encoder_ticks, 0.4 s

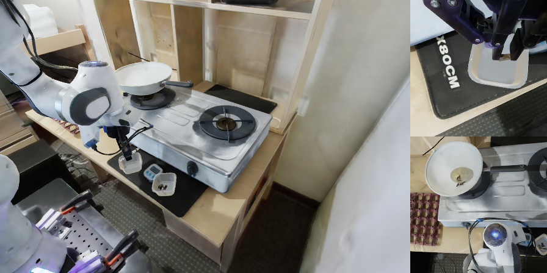R joints 39 -1 -27 -162 -2 161 36, 363 76 75, 0 0 -100, -41 -91 0, 17. Camera 101 -466 624, 61 44 -65, 58 -81 -1
2489,2034,1737,210,2027,3880,2463,17

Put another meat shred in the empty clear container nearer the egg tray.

2495,2087,1750,220,2110,3914,2406,16
